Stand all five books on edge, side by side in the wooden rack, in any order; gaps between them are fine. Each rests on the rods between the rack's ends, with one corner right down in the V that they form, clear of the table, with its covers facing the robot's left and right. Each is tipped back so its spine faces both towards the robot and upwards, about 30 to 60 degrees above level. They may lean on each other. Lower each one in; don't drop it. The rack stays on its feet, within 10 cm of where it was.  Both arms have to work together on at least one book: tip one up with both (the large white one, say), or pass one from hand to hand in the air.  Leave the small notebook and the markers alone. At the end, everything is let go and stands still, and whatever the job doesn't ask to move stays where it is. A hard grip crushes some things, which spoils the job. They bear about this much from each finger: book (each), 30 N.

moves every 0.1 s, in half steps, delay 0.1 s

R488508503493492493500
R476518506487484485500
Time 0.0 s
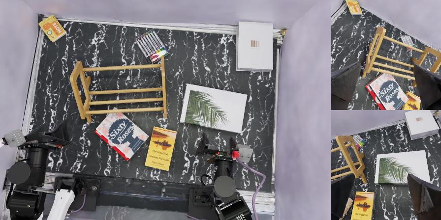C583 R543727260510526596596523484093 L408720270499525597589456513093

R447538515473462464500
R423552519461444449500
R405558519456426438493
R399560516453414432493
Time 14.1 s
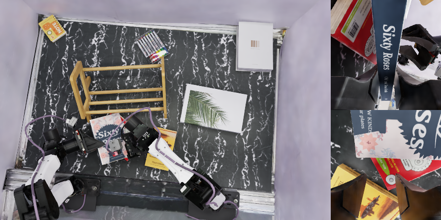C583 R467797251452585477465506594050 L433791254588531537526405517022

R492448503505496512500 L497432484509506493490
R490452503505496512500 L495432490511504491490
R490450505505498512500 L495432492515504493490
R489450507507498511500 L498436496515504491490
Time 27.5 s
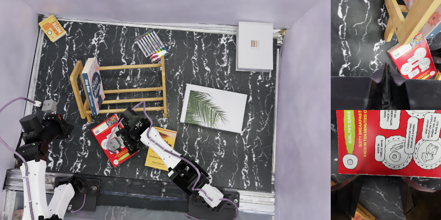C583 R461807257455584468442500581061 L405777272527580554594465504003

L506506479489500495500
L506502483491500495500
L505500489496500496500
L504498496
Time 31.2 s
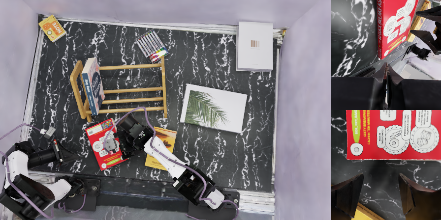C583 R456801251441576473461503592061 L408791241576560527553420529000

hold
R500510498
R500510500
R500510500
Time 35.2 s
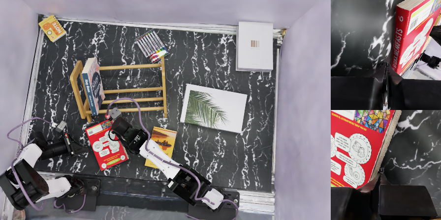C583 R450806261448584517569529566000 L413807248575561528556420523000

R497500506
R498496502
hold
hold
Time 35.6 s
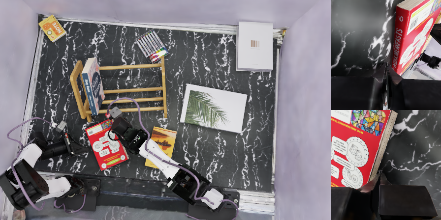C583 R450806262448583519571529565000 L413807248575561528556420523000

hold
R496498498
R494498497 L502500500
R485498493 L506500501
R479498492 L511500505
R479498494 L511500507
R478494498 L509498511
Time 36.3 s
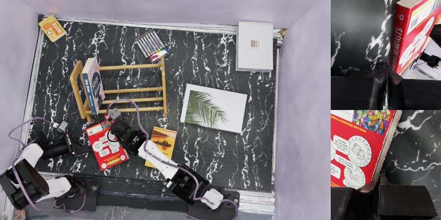C583 R449807261449584519571528565000 L415807248575560526556420524000

R476488500 L505498514
R472488499 L505498516506498503500
R474488496 L501498514506498503500
R475488494 L499498512506498503500
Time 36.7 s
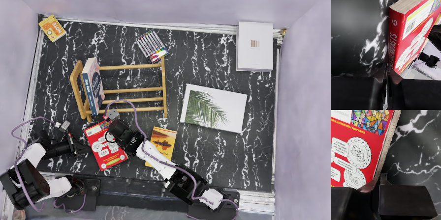C583 R447808261450584520572527564000 L416807248576560525555420525000

R475488490 L499498512506500503500
R475488490 L499498512506500503500
R475488490498496504500 L497498512506500503500
R473488490499494506500 L497498510506500503500
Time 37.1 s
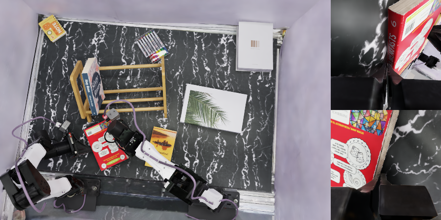C583 R447808261451585522573526564000 L417807248575560526555421525000

R473488489499494506500 L497498510506500503500
R473488489499494506500 L497498510506500503500
R473488489499494508500 L497498510506500501500
R475488488499494508500 L499498506
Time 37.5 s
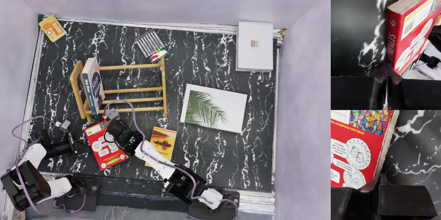C583 R447808262452585522573525563000 L417807249575561526556421524000

R475488488499494508500 L498498504
R475488488499494508500 L500498504
R477488488499494508500 L498498504
R477488490499494508500 L500498504
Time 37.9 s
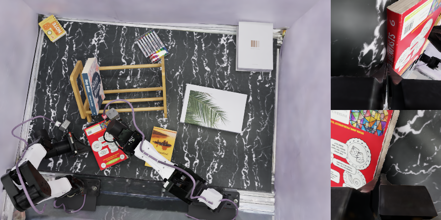C583 R447808262453586522574525563000 L416807249575561526557421524000

R477488490499494510500 L500498504
R477488490499494510500 L500498504
R477488490499494510500 L500498504
R477488490499494510500
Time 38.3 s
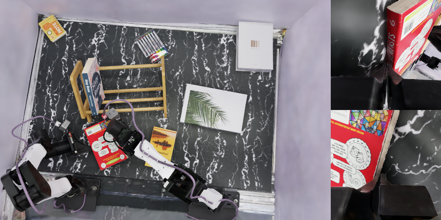C583 R447808262453586521574524563000 L416807249575561526557421524000

R477488490499494510500
R477490490499494510500
R477490490499494510500
R477490490499496510500
R477488490499494510500 L502498504
R477488490499494510500 L505498506
R477488490499494510500 L513500507502496500500
R477490490499494510500 L519500510
R477490490499494510500 L523500512502494498500
R475490488499494510500 L525502510500496496500
R473488487497494512500 L500500500500500500500
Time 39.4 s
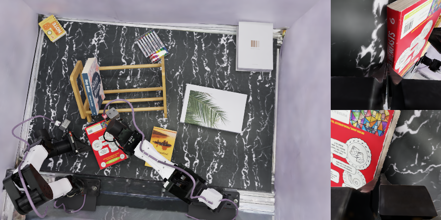C583 R448808262454586522574523563000 L417807250573563529558422523000

R475488486497494512500 L500500500
R472488485497492512500 L489498493
R472488485497492512500 L489500495
R472488485497492512500 L491498495502502498514
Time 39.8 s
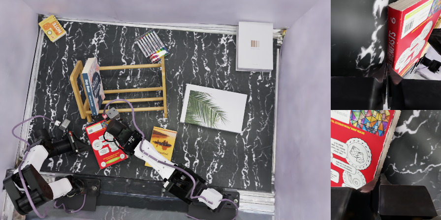C583 R448808262455586523574523563000 L417807251572563529558422523000

R475490486497494512500 L497496494501502494508
R477488488497494512500 L499494494502502484512
R475490486497494512500 L503494494504504478506
R477490486497494512500 L506490495505504471516
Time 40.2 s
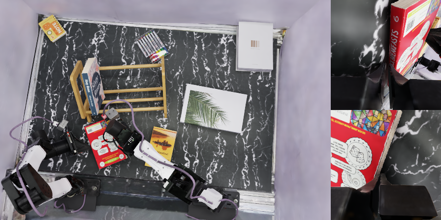C583 R448808262454586523574523563000 L415807251574559532555419522007

R477490486497494512500 L508486495509506471513
R476490484497492512500 L510482495511506469523
R472490481495492513500 L510482495513506469517
R472490481495492513500 L512476495513506469528
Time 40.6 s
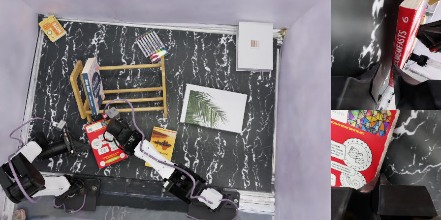C583 R448808263455586524575522562000 L416804251582546534541411520026

R470488477495490513500 L514478495515506472520
R470490477495490513500 L516476497514506477525
R470490477495490513500 L518482494514508481514
R470490477495490513500 L520482494511506485517
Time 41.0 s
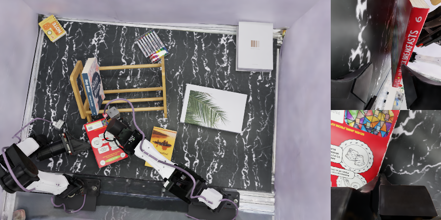C583 R448808264455586524575522562000 L416800253587531538528405514055

R470490477495490513500 L521486490503508488510
R472488479495490513500 L523488488499510492514
R474490480495492513500 L525494484497512494509
R474490480495492513500 L523494484497512494512
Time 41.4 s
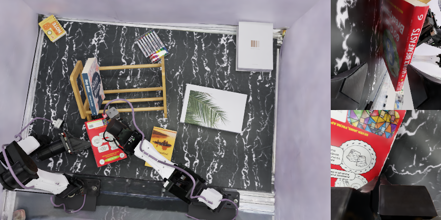C583 R448808263454586524575523562000 L418797255589522541520402509073

R476490482497492510500 L520498482498512496507
R476490482497492510500 L518500480496514498507
R481490486497494508500 L516506478494514501500
R483490490497494508500 L514512475494516505500
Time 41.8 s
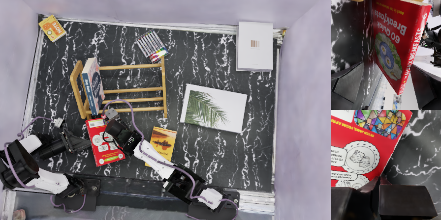C583 R446807262453585522574524563000 L420794256589516543515401507084

R487492491499496508500 L511516473493516507500
R489492493499496506500 L509518471493516509500
R489492495499496506500 L509520471493516509500
R491492495499498506500 L509522469491518511500
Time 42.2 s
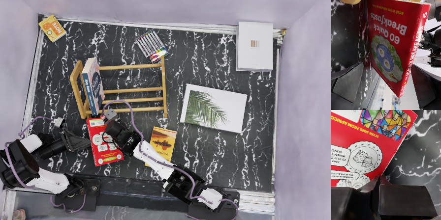C583 R446807261452585521573525564000 L420793257589514544512401506085

R492494497 L509522469491518511500
R494494497 L507524469493518511500
R494494497 L505524471493516511500
R494494499 L505524471495516513500
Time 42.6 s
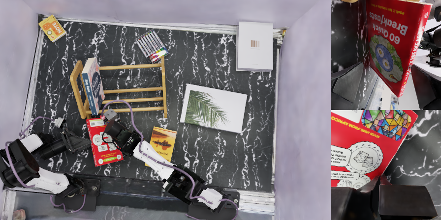C583 R445807261451585521572526564000 L421792256589513543511401507085

R494494499 L504524474495516513500
R494494499 L504524474495516513500
R494494499 L504524474495516513500
R494494499 L504524474495516513500
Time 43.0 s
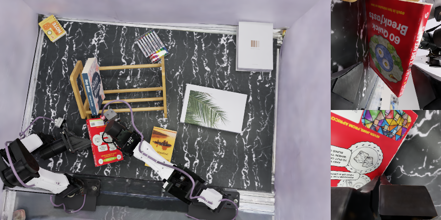C583 R445807261451585521572526564000 L421792256589513543511401507085

R494494499 L504524474495516513500
R494494499 L504524474495516513500
R494494499 L504524474495516513500
R496494498 L504524474495516513500
R498494500 L504522476495516513500
R500494502 L504518476495516511500
R509494505 L504512478497516508500
R515494509 L504504480499516506500
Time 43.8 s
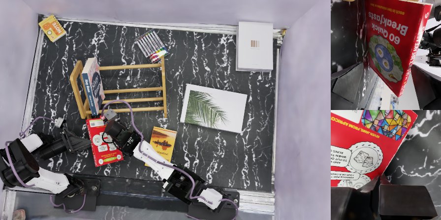C583 R445807261451585520572526564000 L421792256589513543511401507085

R519494510 L504496482498514502505
R523496512 L506492481498514500505
R530496515 L506490481498512498500
R536498517504504496500 L506486483496510496500
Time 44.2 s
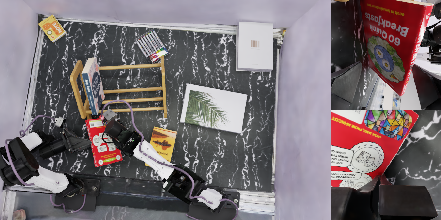C583 R443807260447583518569530566000 L421791256591512540512401504090

R540498520503506494500 L505482485495508494500
R544498522505506489500 L505482485493506493500
R546500524505508487500 L503482490491506493500
R551502525507510485500 L503480490489504491500
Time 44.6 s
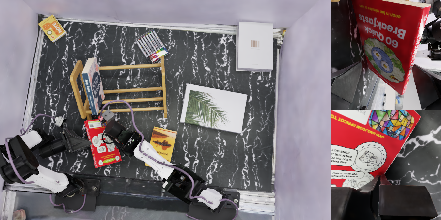C583 R441806259443581515566534567000 L421790256592510539511401500090

R555504527506512483500 L503482490487504491500
R557506529506512481500 L501484490487502491500
R551504527508512483500 L501484492485500491500
R545502528509512485500 L501484492483500490500
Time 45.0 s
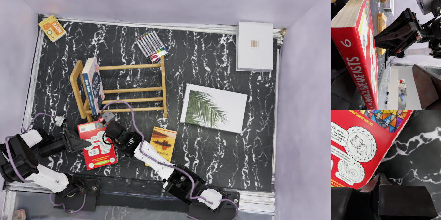C583 R442806257442581513565535567000 L421790255592510537512401497091

R539504526507510485500 L503484492481500490500
R526508522505508489500 L503484492481500490500
R515510513503506492500 L503484492481500490500
R503506506 L503484492483500490500
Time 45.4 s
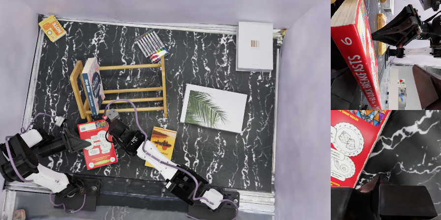C583 R447806261447583518569530565000 L421790255592510537512401497091

R498504500 L501486492485500491500
R494502499 L501490494489498495500
R494502497 L500494496
R494502497 L502498498
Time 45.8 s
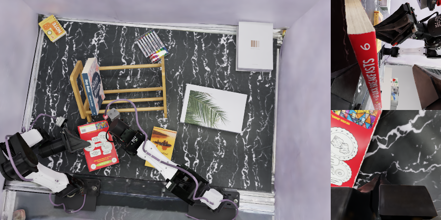C583 R448806261449584520571528565000 L422788254593508536508400504091

R494502497
R494502497
R494502499
R494502499
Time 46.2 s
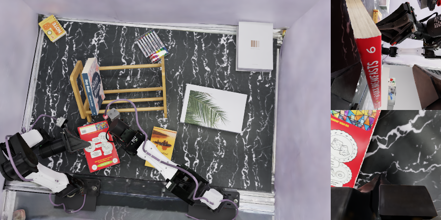C583 R448806261449584520571528565000 L422788254593508536506400507091

R496502500 L496502504506500503500
R496502500 L497502506506500503500
R496502502 L497502506506500503500
R496502502 L496502504506500503500
R496500502 L496502504506500503500
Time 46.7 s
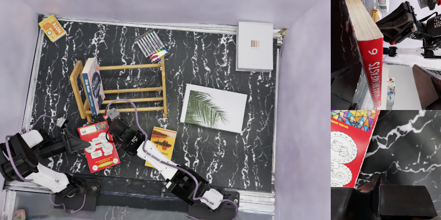C583 R448806261449584520571528565000 L422787253593508536506400507091

R496502502 L496502504506500503500
L496504504
L496502504
L496502504
L498502504
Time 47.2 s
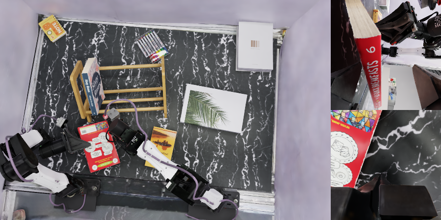C583 R448806262449583520571528565000 L422787254593509536507400506091

hold
hold
hold
hold
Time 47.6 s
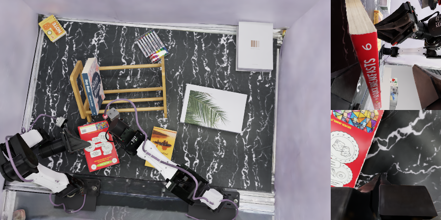C583 R447806262449583520571528565000 L422788254593509536508400504091

hold
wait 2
L500502500498498504500
L500504498497498510500
L500510496492494523492
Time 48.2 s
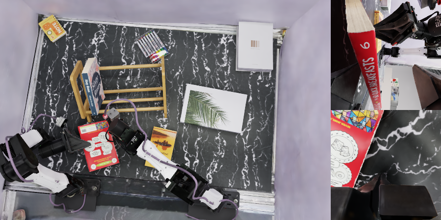C583 R447806262449584520571528565000 L422788254593510536510400503091

L503518490485492530492
L501528488479490532482
L497536492475488532487
L492544497476488520473
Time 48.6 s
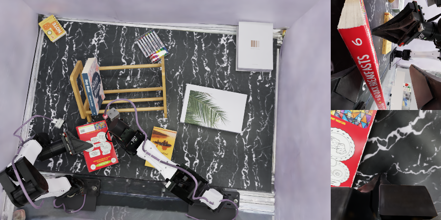C583 R447806262449584520571528565000 L422788253588525539527404501076

L490546497479490512481
R502498500 L490546497482494504466
R502496500 L491544495486496499478
R512484503 L493540493490496497467
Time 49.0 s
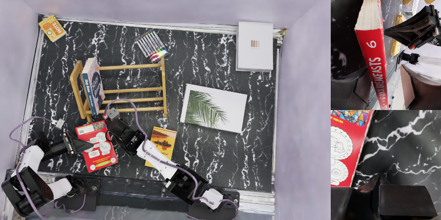C583 R447806262449584520571528565000 L421793253585535540535407508041

R521470506 L495536492494496497480
R533452509 L495520490496498496479
R541438510 L495508490498498496489
R539432512 L495500490497498494490
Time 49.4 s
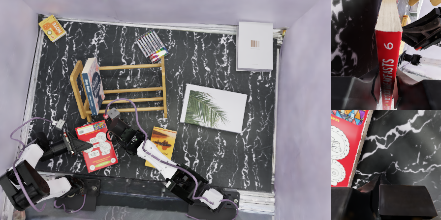C583 R449806262450584519572528564000 L419797253584537540536407510017

R529432509504496504500 L493484489495498492483
R520440504504494504500 L491474489495500492483
R516452498502494504500 L489466491493500493483
R518458500502494502500 L493466491493500491490
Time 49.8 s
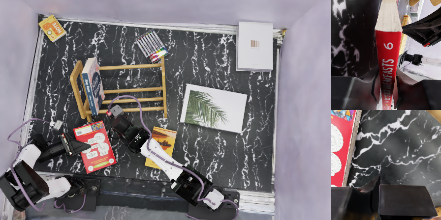C583 R452802263450584519572528563000 L417796252583538541537408509017

R516458502 L497468488493500491490
R514458503504496504500 L499470488493500491490
R510456503504496504500 L499470490495498492490
R510456501505496506500 L497470492495498492490
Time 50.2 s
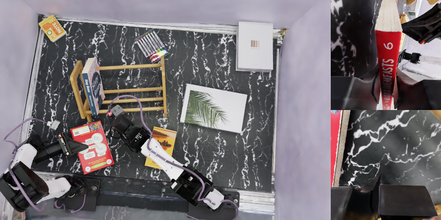C583 R453802263451585518572528563000 L415793252584538540537408510017

R510458501504496504500 L497470492495498492490
R510460501504496504500 L497476494493498491490
R508466501504498504500 L501482494493498491490
R506480501 L503486494493498491490
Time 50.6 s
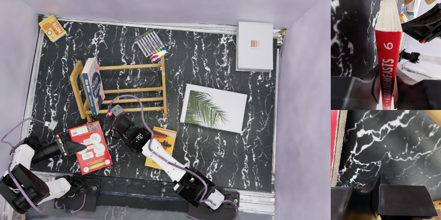C583 R453798263449584519571528565000 L414790252583538540537408509017

R504498500 L503488494493498493490
R504510498 L504490496495498492490
R504514496 L504490496495498492490
R502512498 L502490498495498492490
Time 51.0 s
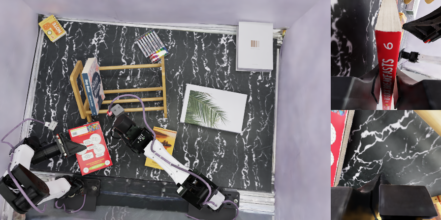C583 R454795264448583520570528565000 L415790251584537540536407510017

R502512498 L502492500497498494490
R502512498 L502496502
R502512498 L502498502
R502512498
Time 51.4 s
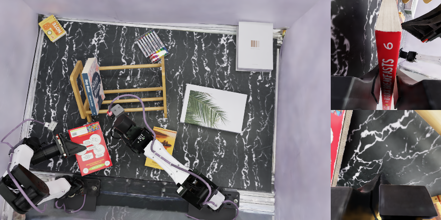C583 R454795264448583520570528565000 L415789251584537540535407511017

R502510498
R502510498
R502510500
R502510498
R502510500
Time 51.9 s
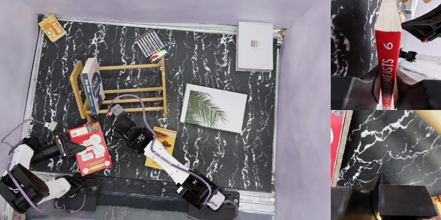C583 R454795264448583520570528565000 L415789251584537540535407512017

R502510500
R500506500
R500506500
R500506500
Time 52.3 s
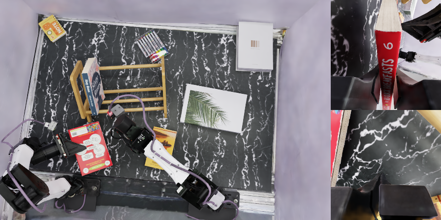C583 R454795264448583520570528565000 L415788251584536540534407512017

hold
hold
hold
hold
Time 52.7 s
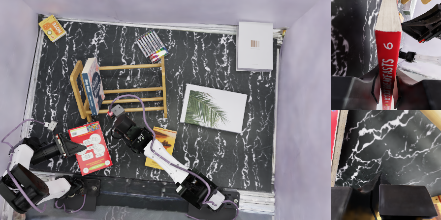C583 R454796263449584519570528565000 L415788251584536540534407512017

R498498502
R502496500502496500500 L500496496492500503490
R504496496502492498500 L501490494486500503490
R511496489503484492514 L501476486471496509490
R518494482507476487509 L500464478459496516490
R526492475506468483526 L499450468442490526490
R527488469508464479517 L500444462430484529490
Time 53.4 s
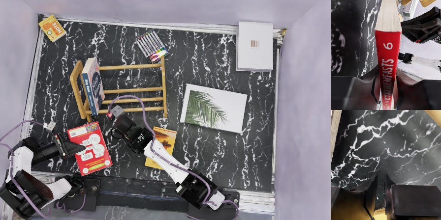C583 R456797263450585518568525569012 L415785250582541540536409520017

R529484467508460479534 L498438454423470533490
R527476467510460479522 L495436452421460538490
R523470470512458481535 L484428459434450544490
R519464470512458481522 L475422470448446549490
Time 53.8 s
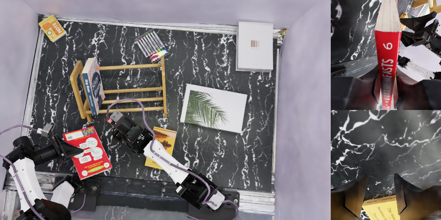C583 R461799259457590512558517579049 L415774247569563535545424546017

R522460474512456483531 L458412498477452554490
R524458476512458483517 L444406521499462556490
R526458477512458483516 L431404559525484554490
R526458477512460483506 L424406588543502554490
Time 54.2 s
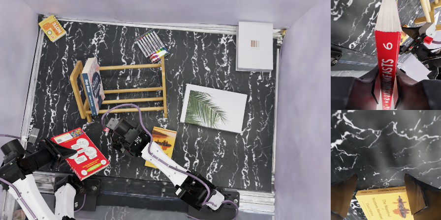C583 R464799255464593506544511589083 L412758247546578541551438560017

R522454480513462485500 L427410615557520551490
R520454482511466487500 L428412635569534552490
R515454487511472491500 L444408654581542549490
R511454491509478493500 L463398664593548545490
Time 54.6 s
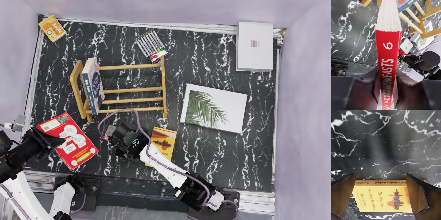C583 R467799252471596503530506595087 L405746259539576552564437544017

R505454493508484497500 L507386658596548535490
R502454496508490499500 L539378653595546527490
R500456498508494501500 L573384634580534517490
R498456498506494501500 L594390620569522510490
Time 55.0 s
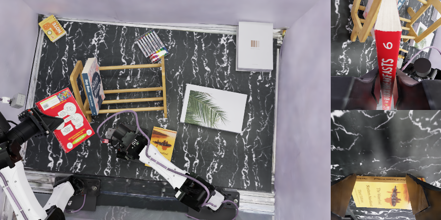C583 R469799252474596502524504597087 L409738277547562562576436507017

R498456498506494503500 L597412609551502509490
R496460498506496503500 L591432608539486512490
R498468498504498504500 L563460617531468525490
R500484500 L540476627529458535490
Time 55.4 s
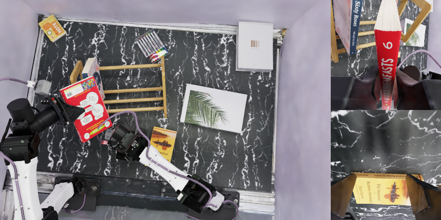C583 R468795252473596504522502598087 L429734285557557559576436489017

L518484629534454545490
R502508500 L504486628539454553490
R502508500 L496480623543458556490
R500508500 L491474619546462558490
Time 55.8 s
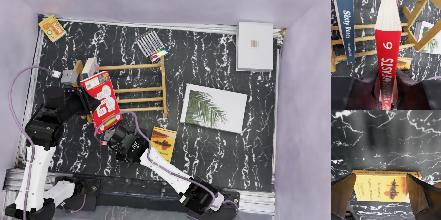C583 R468793251472596505521502598087 L439744293539571558589455496017

R500508500 L490466611548466558490
R500508500 L490462605550470558490
R500508500 L487460594549474554490
R500508500 L486460586549478548490
